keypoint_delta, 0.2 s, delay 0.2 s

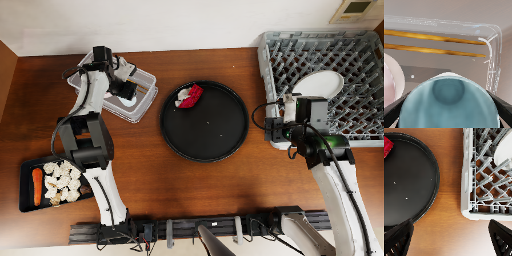R 270 670 276, -2 83 56, 100 -1 5, 85. L -259 818 477, 12 95 30, 92 0 -39, 74. Camera 897, 0 93 36, 100 0 0

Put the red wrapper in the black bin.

R500500500505500500496500499 L501499499519500495483500510
